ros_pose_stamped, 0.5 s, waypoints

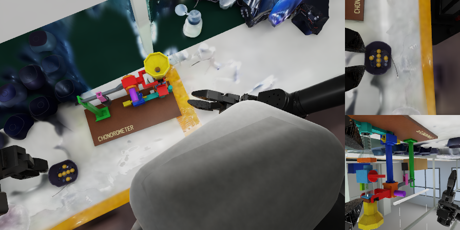R 323 -89 141, 50 86 8, -1 -8 100, 84. L 250 414 173, -21 0 -98, -3 100 0, 21. Camera 145 34 873, 19 -7 -98, -34 -94 0
right_pose: {position: {x: 0.3231, y: -0.0889, z: 0.1406}, orientation: {x: 0.187, y: 0.653, z: 0.712, w: 0.179}}
right_gripper: {position: 0.0839}
left_pose: {position: {x: 0.2500, y: 0.4144, z: 0.1733}, orientation: {x: 0.016, y: -0.994, z: 0.000, w: 0.105}}
left_gripper: {position: 0.0214}

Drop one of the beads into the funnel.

right_pose: {position: {x: 0.3230, y: -0.0889, z: 0.1406}, orientation: {x: 0.187, y: 0.653, z: 0.712, w: 0.179}}
right_gripper: {position: 0.0835}
left_pose: {position: {x: 0.2306, y: 0.4218, z: 0.0752}, orientation: {x: 0.016, y: -0.996, z: -0.011, w: 0.085}}
